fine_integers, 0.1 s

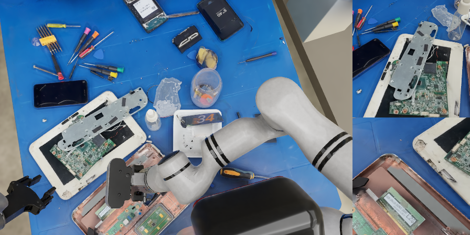R 203 168 27, 9 36 -93, 96 -27 -1, 28. L 246 357 129, 34 -47 -82, -80 -60 1, 40. Camera 129 70 959, 22 -6 -97, -28 -96 0
20308,16789,2689,-22918,-17292,-4381,2822,24647,35735,12889,24653,-12302,7829,4009

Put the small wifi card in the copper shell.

20687,16855,2797,-22936,-17302,-4479,3637,24626,35719,12864,24648,-12310,7835,3951
